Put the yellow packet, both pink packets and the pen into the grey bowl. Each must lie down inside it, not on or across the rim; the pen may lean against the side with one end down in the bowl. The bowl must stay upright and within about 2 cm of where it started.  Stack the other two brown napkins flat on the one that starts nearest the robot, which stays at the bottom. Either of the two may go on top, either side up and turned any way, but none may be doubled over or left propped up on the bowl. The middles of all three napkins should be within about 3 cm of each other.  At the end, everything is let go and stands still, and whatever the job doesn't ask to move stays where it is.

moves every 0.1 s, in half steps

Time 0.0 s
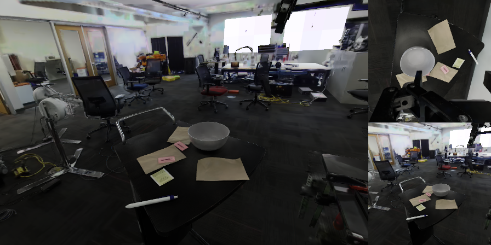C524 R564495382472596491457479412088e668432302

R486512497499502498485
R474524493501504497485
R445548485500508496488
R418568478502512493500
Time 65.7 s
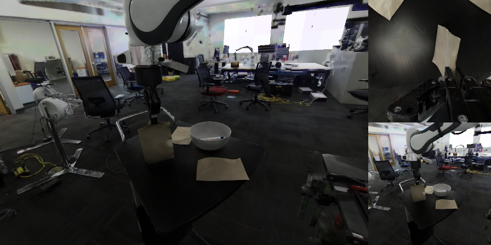C524 R475554374499600501545501411008e584459329

R632480459500384494492
R633488461501386497492
R631494462500386500492
R629498463500386500492
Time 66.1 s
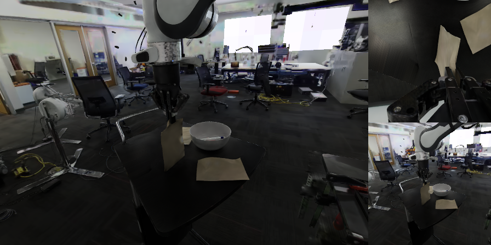C524 R489553372501600499587499451008e594449329

R631502466500396500492
R632504470503408501492
R644514472503438501492
R655524474503464503492
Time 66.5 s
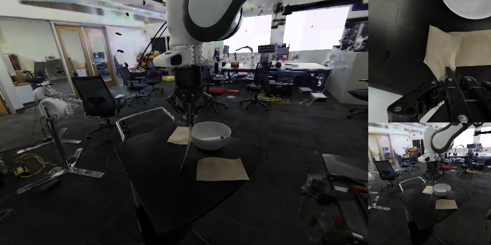C524 R504556370501600499600499491008e604442327

R662538475503484501492
R664548475501492504492
R656560476
R648568477
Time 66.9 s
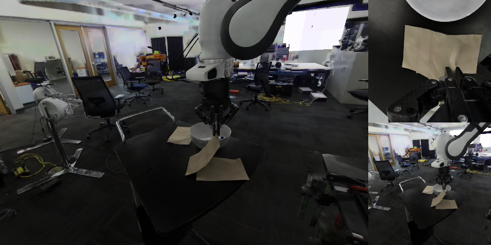C524 R524566368502600500600498497008e612436324

R629580480
R614588479
R590590482
R570588486
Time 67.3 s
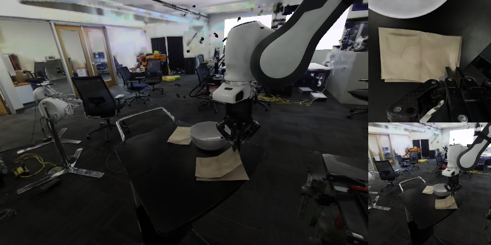C524 R538578367501600500600499497008e615435324

R546582491
R530578495
R519564499
R515552501
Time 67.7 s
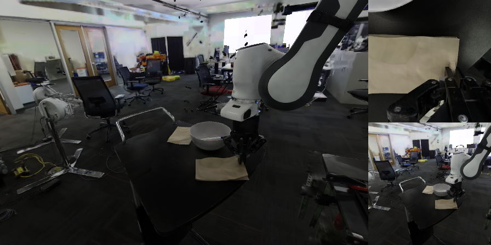C524 R543591365500600499600500496008e610439328

R511530502
R510514503
R508502503
R507496506
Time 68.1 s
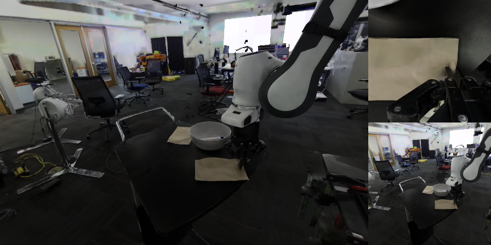C524 R544594365500600499600500496008e608440330

R507494506
R508496503
R507496502
R506496498
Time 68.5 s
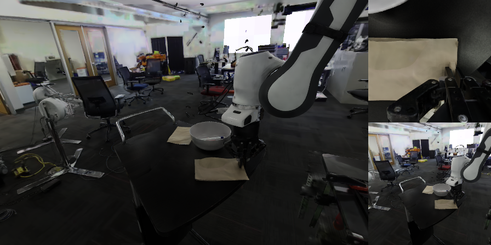C524 R544594366500600500600500496008e608440330

R506496498
R506494498
R504494499
R502494499
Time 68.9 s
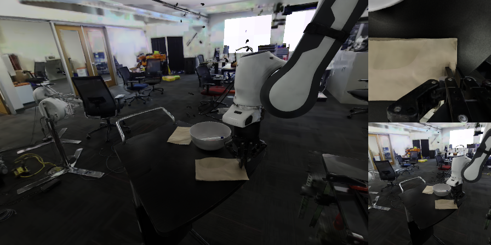C524 R544594366500600500600500497008e608440330

R502494499
hold
hold
hold
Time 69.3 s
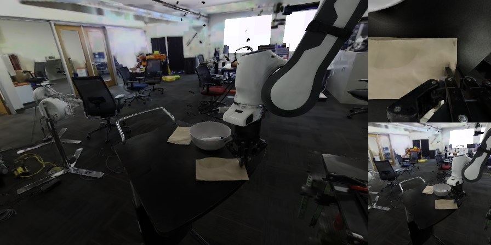C524 R545593366499600500600501497008e609440329

hold
hold
R500502500499500498532
R500502500499500498532
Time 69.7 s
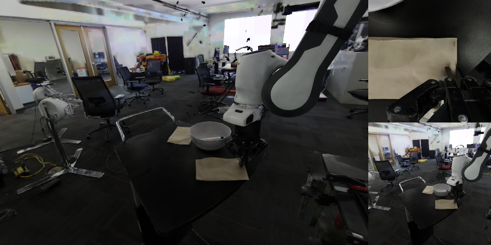C524 R545593366499600500600501497014e609440329

R500502500499500498531
R500502500499500498522
R500502500499502498514
R500502500499502498505
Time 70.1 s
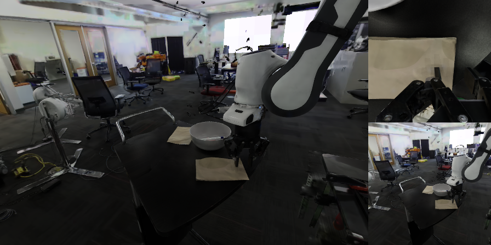C524 R545593366500600500600500497040e609440329

hold
hold
hold
hold
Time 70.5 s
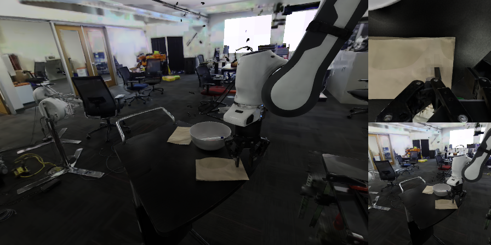C524 R545594366500600500600500497040e609440329

R496500501
R494500500
R494500500
R496482500
R497464499
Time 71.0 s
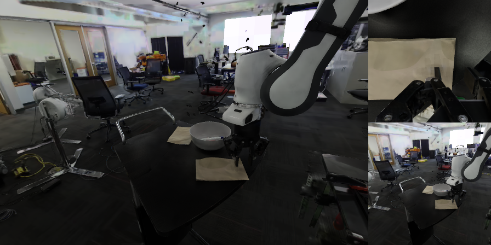C524 R545593366500600500600500496040e609440329

R497426499
R497388497
R480372510501512502500
R461370522501526504500
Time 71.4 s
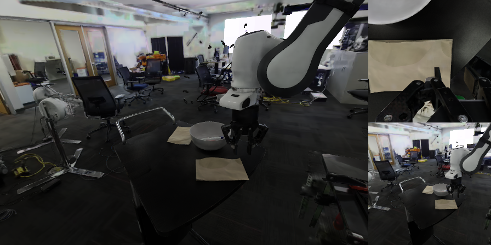C524 R543580369502600501600498493040e614436325

R438406539500556504500
R419446551499580503500
R400482567497598503500
R384506577494606502500
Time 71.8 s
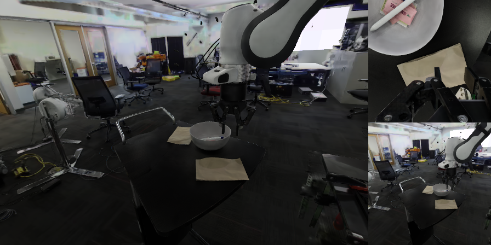C524 R533568378500600503590501456040e615435324

R370520585494608502500
R363528588494610502500
R357528590494610502500
R355526591494610502500
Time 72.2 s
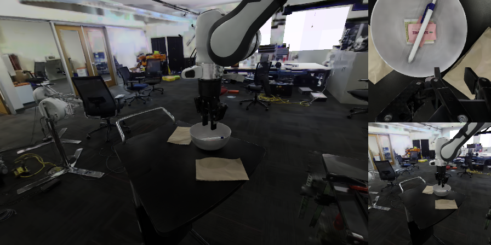C524 R517568391501600503552502415040e603444332

R355524591494610502500
R353524592495610504500
R367530582495610504500
R379538571495608504500
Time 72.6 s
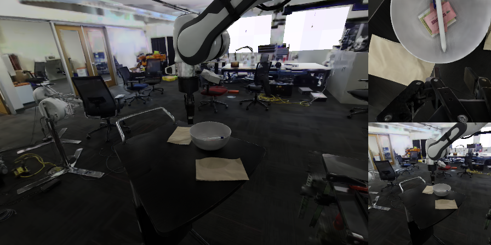C524 R502568403501600502504502400040e591455337

R401574554496576501500
R415606542496542501500
R438624522496518501500
R455628511497508503500
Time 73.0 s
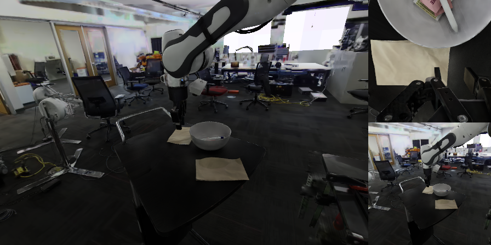C524 R492579411502600501473502404040e581471342

R469606503495504504500
R473580502496502506500
R475550501497502508500
R477528501497500510500
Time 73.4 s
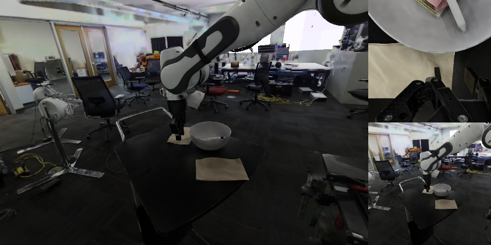C524 R491590411504600501472502404040e578479344

R478518500497500510500
R481514496497500510500
R483516496497500508500
R485518495497500508500
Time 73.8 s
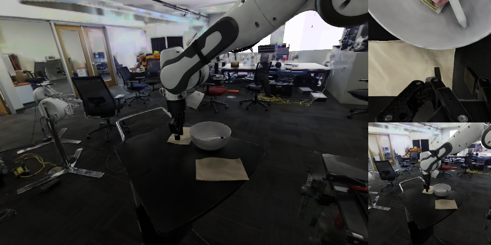C524 R490590412502600501471501404040e578480344

R488518496498500505500
R490514497
R495508498
R496502500
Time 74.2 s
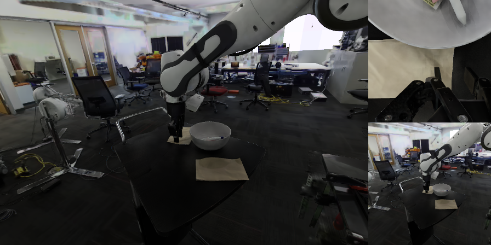C524 R489592411501600500471500404040e577481344

hold
R500496500
hold
hold
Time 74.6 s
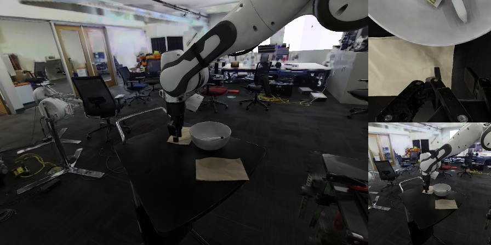C524 R488592411500600500471500404040e577481344

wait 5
R497506499
R492514501500498500500
R494524500
R491530499
R493530498
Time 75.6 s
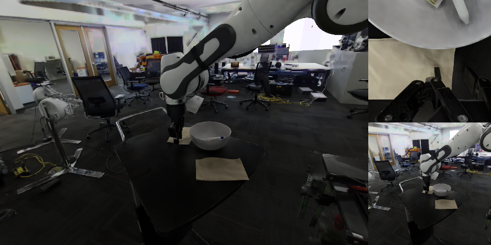C524 R489595411501600500472500404040e577483344

R493526498
R491516499501498502460
R489508500501498502460
R489504500501498504462
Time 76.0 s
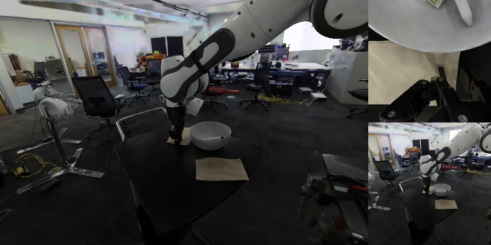C524 R489597411501600500473500404024e576484345

R491504499501500502472
R491506499501500502481
R493506498501500502490
R494506500501500502492
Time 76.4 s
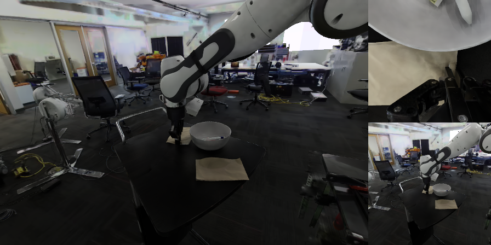C524 R489597411501600500473500404008e576484345

R494504500501500502492
R496504500501500502492
R496504500
R497504499
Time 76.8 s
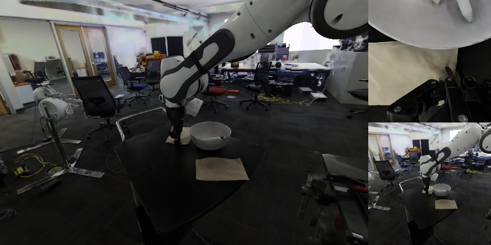C524 R488597411500600500473500404008e576484344

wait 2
R501486497
R503470497
R503446497
R505424496
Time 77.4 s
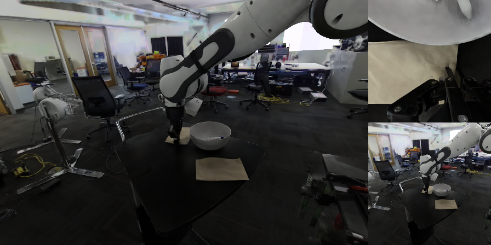C524 R487595411499600501473501404008e576484344

R507416497
R514416492
R520436490496500495492
R523454489495500493492
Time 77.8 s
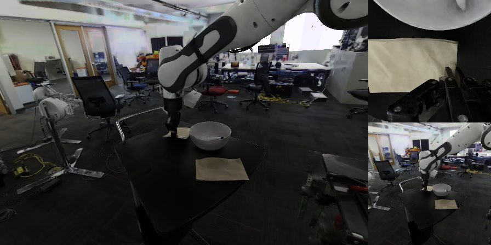C524 R485588412497600501473501404008e577481344

R525470488497500493492
R526476490497500493492
R526476490497500493492
R526476490497500493492
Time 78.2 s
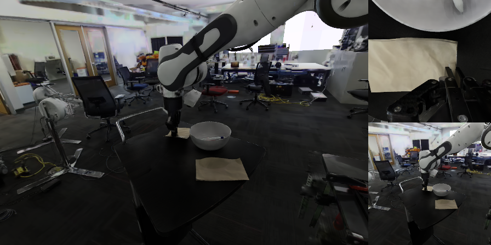C524 R485587412498600501473500404008e578480344

R522476491498500494492
R519480495
R516488498
R513498499
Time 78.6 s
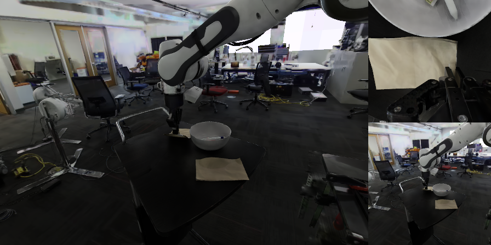C524 R487584411499600499473499404008e579477343

R507504502
R503506503
R499504503
R495502504
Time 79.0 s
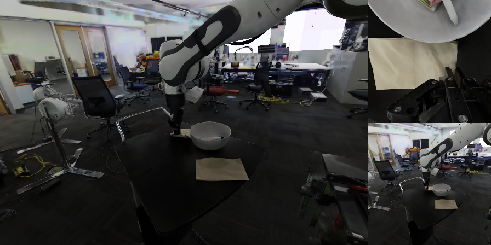C524 R489584410501600499473499404008e579477343

R493500505
R493500505
R494500507
R493500505
R493500505
R493500505
R495500504
R495502504
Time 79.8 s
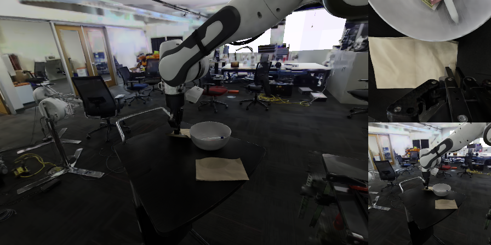C524 R488584411500600500473500404008e579477343

R496502501
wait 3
R497490493500492500492
R496478484500484500492
R495454465500468500492
R497434448498454501492
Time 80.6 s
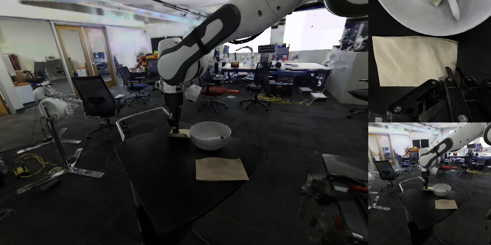C524 R486582410500600502482501402008e579475342

R501406426497440499492
R510390410497430497492
R520380398496422495492
R526376391493416494492
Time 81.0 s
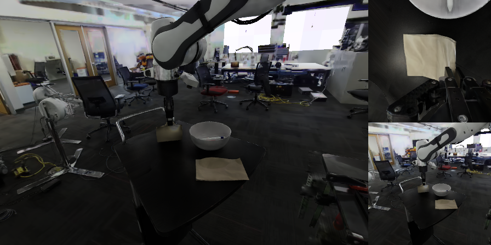C524 R483569402498600503512503401008e581468339

R544390388493406494492
R560404389495398493492
R581434393496392495492
R599456395496390495492
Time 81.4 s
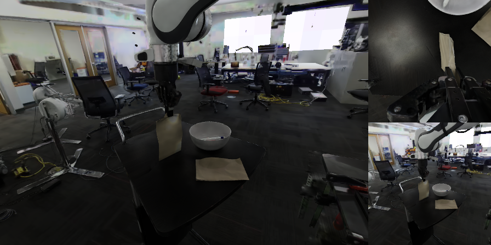C524 R485553387499600502563502423008e589455333

R615480404496390495492
R621494414497388497492
R627508425497402499492
R631514429498416501492
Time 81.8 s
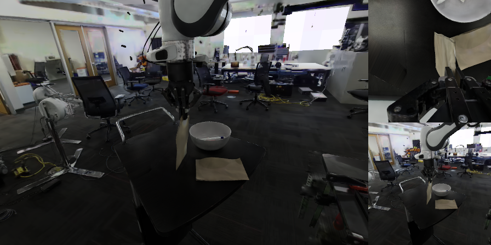C524 R499553376501600500594499466008e600445328

R642526440501446502492
R649532448501470502492
R655544457501486502492
R653552462501494504492
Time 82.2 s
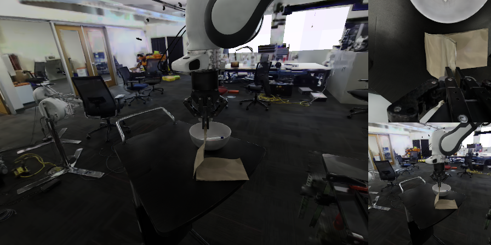C524 R516560370502600500598498482008e609438324

R643564466
R636572469
R620582472
R605590476
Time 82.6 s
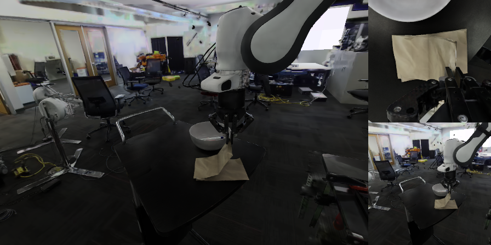C524 R534573366501600500599499483008e615435322

R581588483
R562588489
R541580495
R526576501
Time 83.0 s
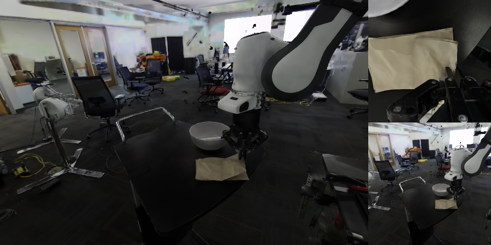C524 R542584363500600500599500483008e614436324

R515564505
R510552509
R507532508
R505516509
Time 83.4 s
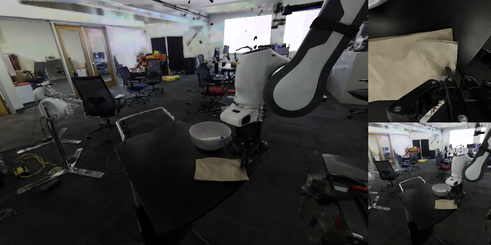C524 R544593363500600500599500483008e609439327

R504504509
R502500510
R502498510
R504500509
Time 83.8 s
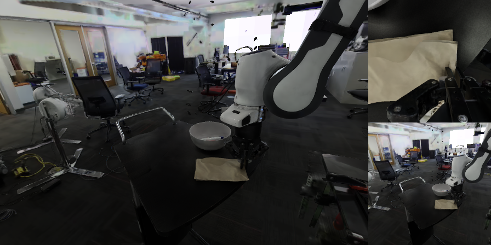C524 R544593363500600500599500483008e608439328

R503500507
hold
hold
hold
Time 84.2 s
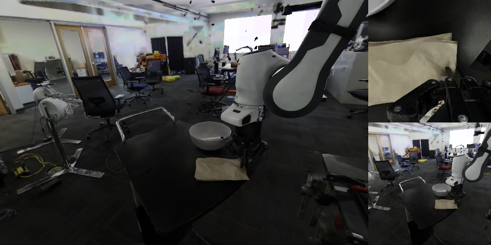C524 R545593364500600500599500483008e609439328

hold
hold
R499500498500500500532
R499500498500500500532
R499500498500500500531
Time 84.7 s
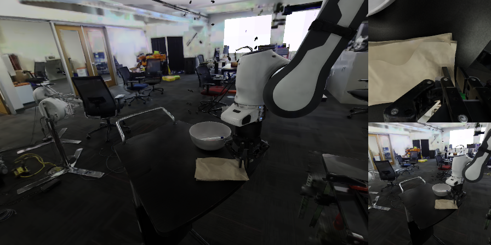C524 R545593364500600500599500483022e609439328

R499500498500500500522
R499500498500500500514
R499500498500500500505
hold
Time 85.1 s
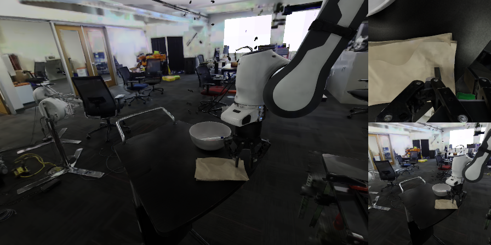C524 R545593364500600500599500483040e609439328

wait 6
R499478498
R499456498
R499410498
R503368497
R507348495
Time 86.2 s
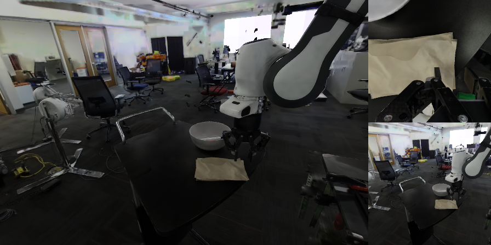C524 R543585365499600501599501484040e614436324

R510344494
R511372489
R512400487
R511440485493500498500
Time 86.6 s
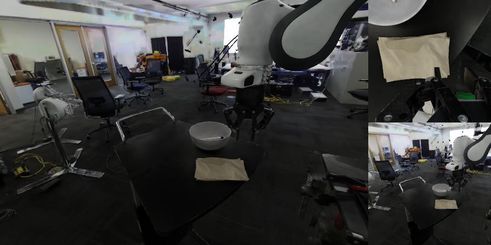C524 R543567366499600503599501484040e625431317

R509468484493500498500
R507484484493502498500
R505490485493502498500
R505490485493502498500
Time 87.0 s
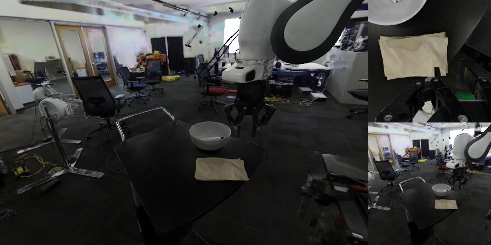C524 R544565365500600503599501484040e627430315

R505490485493502498500
R504490488493502498500
R502488493
R499490498
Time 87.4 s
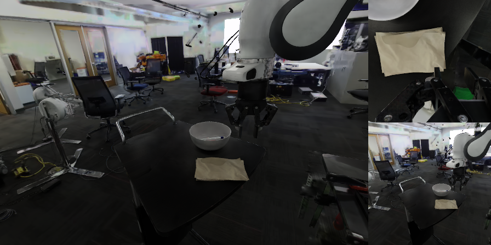C524 R545564364500600500599500483040e627430315

R498494501
hold
hold
hold
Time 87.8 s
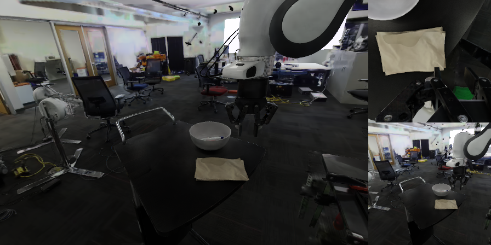C524 R544564364500600500599500483040e628430315

hold
hold
hold
hold
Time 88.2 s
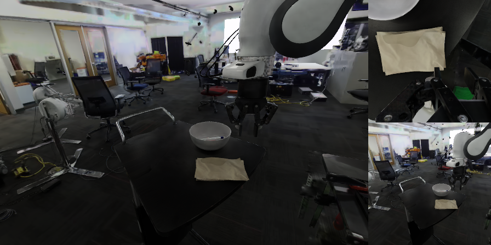C524 R544564364500600500599500483040e628430315

hold
hold
hold
hold
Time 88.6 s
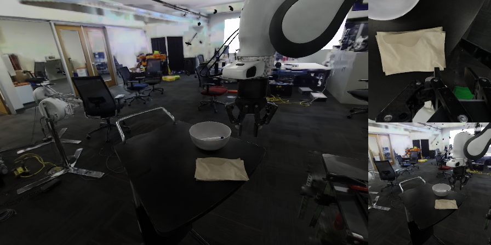C524 R544564364500600500599500483040e628430315

hold
hold
hold
hold
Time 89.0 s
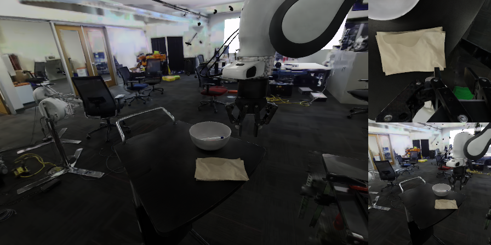C524 R544564364500600500599500483040e628430315

done
